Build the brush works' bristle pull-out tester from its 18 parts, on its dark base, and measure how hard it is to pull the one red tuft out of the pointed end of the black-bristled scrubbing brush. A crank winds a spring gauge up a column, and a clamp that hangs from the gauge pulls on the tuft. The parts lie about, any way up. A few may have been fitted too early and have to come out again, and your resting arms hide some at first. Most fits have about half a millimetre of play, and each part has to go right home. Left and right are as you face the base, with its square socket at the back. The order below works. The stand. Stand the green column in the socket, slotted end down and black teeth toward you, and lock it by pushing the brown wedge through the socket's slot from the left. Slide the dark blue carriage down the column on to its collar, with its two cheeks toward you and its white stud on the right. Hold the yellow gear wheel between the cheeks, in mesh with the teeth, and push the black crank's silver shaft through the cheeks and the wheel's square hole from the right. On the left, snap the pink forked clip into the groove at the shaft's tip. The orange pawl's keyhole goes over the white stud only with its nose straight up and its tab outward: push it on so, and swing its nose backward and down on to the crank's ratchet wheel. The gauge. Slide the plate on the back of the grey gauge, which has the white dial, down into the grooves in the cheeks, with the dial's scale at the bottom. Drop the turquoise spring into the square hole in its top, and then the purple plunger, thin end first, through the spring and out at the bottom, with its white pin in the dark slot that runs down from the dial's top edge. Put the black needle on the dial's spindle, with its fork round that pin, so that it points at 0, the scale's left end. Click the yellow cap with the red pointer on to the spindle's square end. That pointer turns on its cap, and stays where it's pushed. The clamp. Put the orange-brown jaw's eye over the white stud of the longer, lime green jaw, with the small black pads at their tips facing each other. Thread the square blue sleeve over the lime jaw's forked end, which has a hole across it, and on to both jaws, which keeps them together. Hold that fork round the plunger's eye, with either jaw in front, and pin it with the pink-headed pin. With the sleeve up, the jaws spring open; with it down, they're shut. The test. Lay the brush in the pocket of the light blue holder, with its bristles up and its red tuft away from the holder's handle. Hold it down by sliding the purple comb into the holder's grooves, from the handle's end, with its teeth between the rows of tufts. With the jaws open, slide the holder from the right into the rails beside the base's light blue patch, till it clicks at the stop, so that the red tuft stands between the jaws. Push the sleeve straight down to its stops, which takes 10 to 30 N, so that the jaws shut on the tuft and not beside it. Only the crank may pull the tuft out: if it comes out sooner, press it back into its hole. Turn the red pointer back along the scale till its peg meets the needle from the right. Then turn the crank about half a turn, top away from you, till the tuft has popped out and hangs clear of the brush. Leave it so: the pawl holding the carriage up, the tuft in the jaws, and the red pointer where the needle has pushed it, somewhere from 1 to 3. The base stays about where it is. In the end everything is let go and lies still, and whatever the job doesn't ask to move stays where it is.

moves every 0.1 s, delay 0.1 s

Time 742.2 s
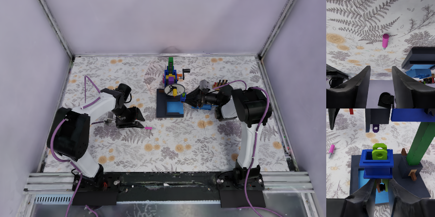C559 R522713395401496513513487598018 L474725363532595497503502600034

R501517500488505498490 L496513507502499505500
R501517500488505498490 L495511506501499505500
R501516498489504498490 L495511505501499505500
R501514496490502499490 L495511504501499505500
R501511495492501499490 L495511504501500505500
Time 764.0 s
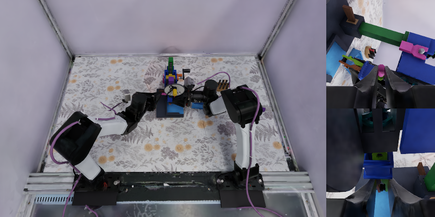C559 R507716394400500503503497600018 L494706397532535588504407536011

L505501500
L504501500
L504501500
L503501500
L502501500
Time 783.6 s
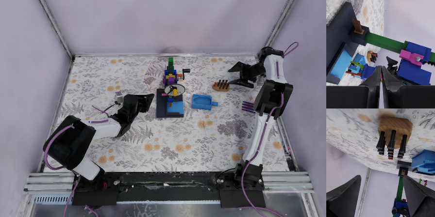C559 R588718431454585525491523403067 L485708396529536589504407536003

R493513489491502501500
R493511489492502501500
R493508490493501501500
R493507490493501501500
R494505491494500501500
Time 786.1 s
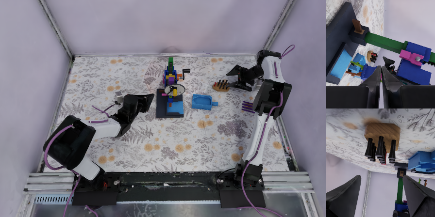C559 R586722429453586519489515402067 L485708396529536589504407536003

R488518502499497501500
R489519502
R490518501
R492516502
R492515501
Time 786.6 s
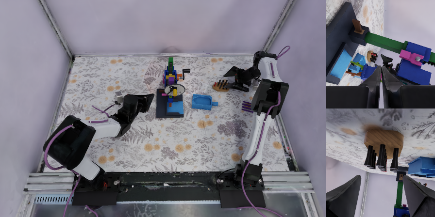C559 R584726430453586518491515402067 L485708396529536589504407536003

R491515501
R491516500
R492515500
R492514500
R494512499
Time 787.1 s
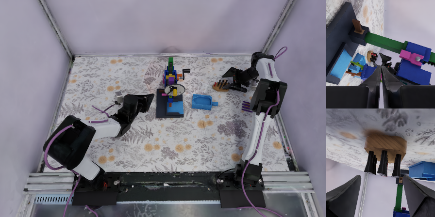C559 R582728431453586518492517402067 L485708396529536589504407536003

R494510498
R495509498
R495508498
R495508498
R495508498
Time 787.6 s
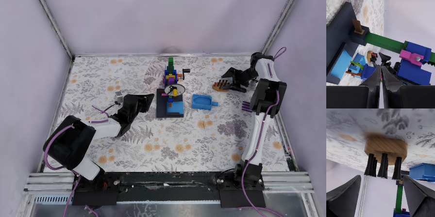C559 R582729431453586518492517402067 L485708396529536589504407536003

R496507498
R497505499
R499502500
hold
hold
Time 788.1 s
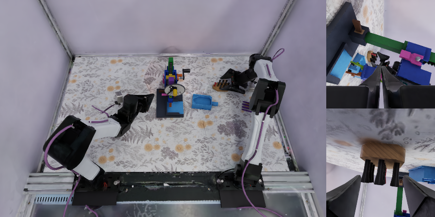C559 R581731431453586517492515401067 L485708396529536589504407536002

hold
R500499499500500500468
R500499499500500500468
R500499500500500500477
R500499499500500500489
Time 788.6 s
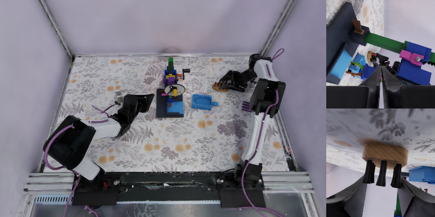C559 R581732431452586517492515401047 L485708396529536589504407536002

R500499499500500500489
R500499499500500500489
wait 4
R500495500
R500490500500500500490
R500480500
R500470500
R490460497
R480452495503501499490
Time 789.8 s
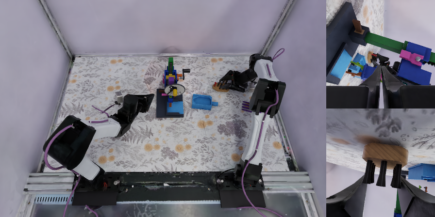C559 R580730430452586516491513401047 L485708396529536589504407536002

R469453488503502499490
R461451482504503498490
R465453487507503497490
R470462488508504497490
R474472488508505497490
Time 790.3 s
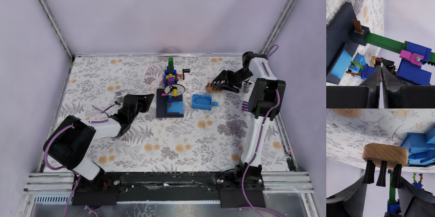C559 R567720421451586512491509401047 L485708396529536589504407536002

R478480486507505497490
R477483484508505497490
R478483486510505497490
R480484487510505498490
R488483497510504498490
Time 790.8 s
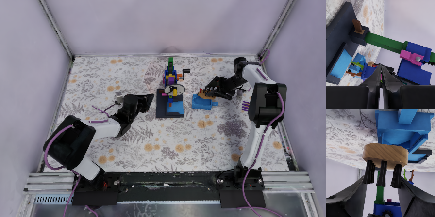C559 R556719409452587513488508401047 L485708396529536589504407536002

R492487503510504498490
R495492504509503498490
R495496500508503498490
R495493500508502498490
R498491506509502498490
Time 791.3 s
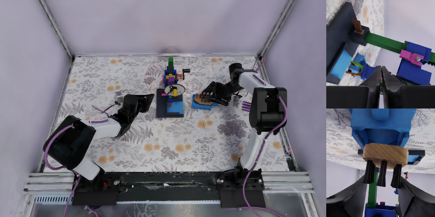C559 R552722403453587515485509402047 L485708396529536589504407536002

R500490511509502498490
R502492513508501498490
R502492512508501498490
R502494511507501498490
R502497510506501498490
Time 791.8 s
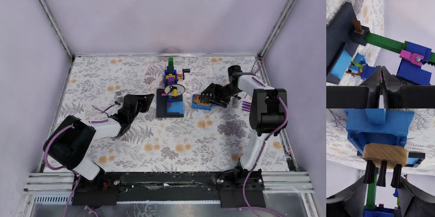C559 R552723403453586518484512402047 L485708396529536589504407536002

R501495510506500498490
R501493510506500499490
R501493509505500499490
R501493508505500498490
R501493508505500498490
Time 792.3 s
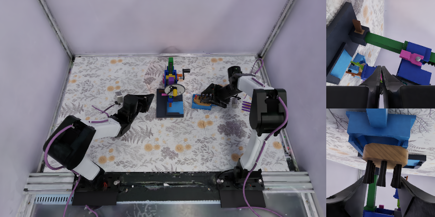C559 R552724403453586519484513402046 L485708396529536589504407536002

R501493508505500498490
R501493508504500499490
R501494507504500499490
R501494506503500499490
R501494505
R501494504
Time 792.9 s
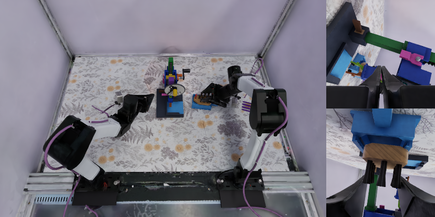C559 R552724404454586521484515402046 L485708396529536589504407536002

R501494504
R501494504
R501495503
R500496501
R499497500
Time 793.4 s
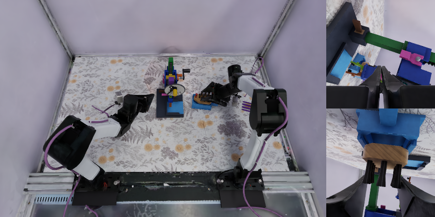C559 R552723405455586522484517403046 L485708396529536589504407536002

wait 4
R499502499
R498505499
R498507499
R498510499
R498511498
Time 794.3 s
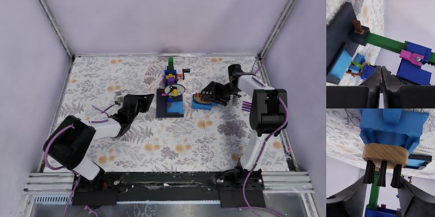C559 R552722406455586524484518403046 L485708396529536589504407536002

R498511497
R498512495
R498512494
R498512494
R498513493497500500490
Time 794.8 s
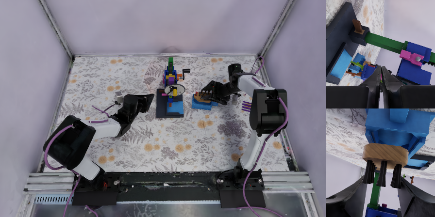C559 R552722407455586525484520403046 L485708396529536589504407536002

R498514493497500500490
R499514494497500500490
R500511497
R500509500
R500511499
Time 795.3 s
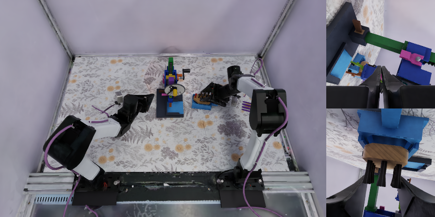C559 R552724405455586524484519403046 L485708396529536589504407536002

R500513499
R501514499
R501515499
R501516499
R501516499
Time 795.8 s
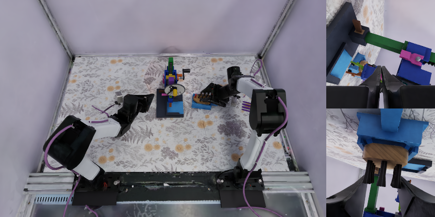C559 R551725406455586525485520403046 L485708396529536589504407536002

R501514499
R501513498497500500490
R501513498497500500490
R501513498497500500490
R501513497497501500490
R501513497496501500490
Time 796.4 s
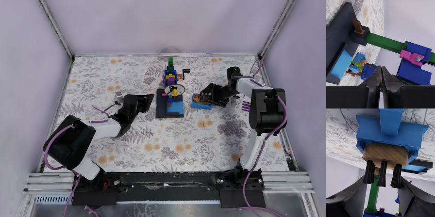C559 R551726406454585526485521403046 L485708396529536589504407536002

R502512497496501499490
R500500500500500500490
R500500500
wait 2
R500498501498500500490
R500496501496501500490
R500496501496501500490
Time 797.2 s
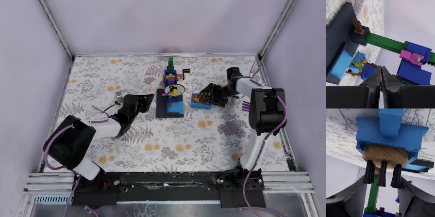C559 R551726406453584526485521403046 L485708396529536589504407536002

R500496501496501500490
R500496501497501500490
R500497501
R500497501
R500497501
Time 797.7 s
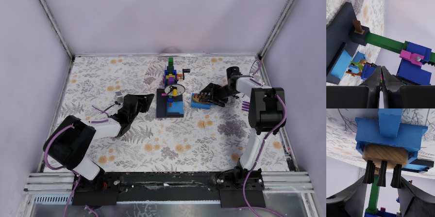C559 R551726406453585524484519403046 L485708396529536589504407536002

R500497501
R500497500
R500497501
R500496501
R500496502
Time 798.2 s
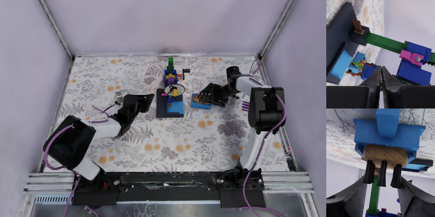C559 R551726406453585522484516403046 L485708396529536589504407536002

R500496502
R500497502
R500497502
R500497502
R500497502
R500497502
R500498501
R500498501
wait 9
R500499500
R500499499
hold
R501500499
R501501499
hold
R500502498
R500503498
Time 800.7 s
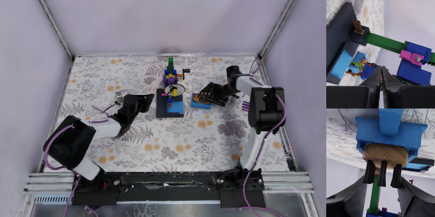C559 R551726407453585523484517403046 L485708396529536589504407536002

R501504498
R501505497
R501507497
R500509496
R500510496
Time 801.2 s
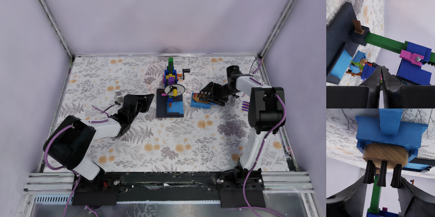C559 R551725407453585524484518403046 L485708396529536589504407536002

R501512495
R501513494
R501514493497500499490
R501514493496500499490
R501513493496500499490
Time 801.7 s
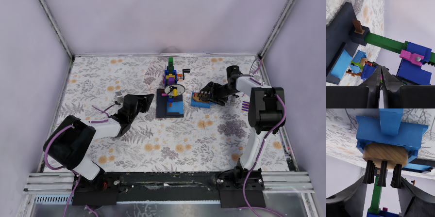C559 R551725408453585525484520403046 L485708396529536589504407536002

R501513493496500499490
R501513493496500499490
R501513493496500499490
R501513493496500499490
R501511494497500500490
R500509495
R500508496
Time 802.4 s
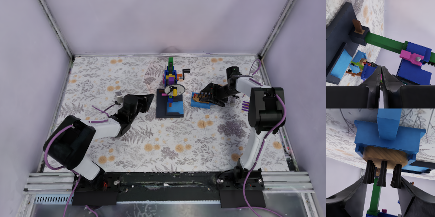C559 R551727407453585524484519403046 L485708396529536589504407536002

R500505498
R500502499
hold
hold
hold
R500499501500500500524
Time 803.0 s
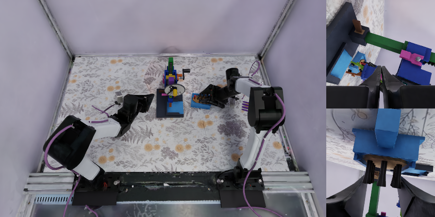C559 R551729406453586523484517403046 L485708396529536589504407536002

R500499501501500499524
R500499501501500500521
hold
R503495500
R505491499
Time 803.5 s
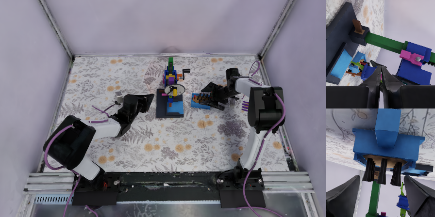C559 R551729406453586523484517403070 L485708396529536589504407536002

R509483496
R513474493
R525473493498500495500
R534473496496501491500
R538480498494500487500
R538489496492500485500
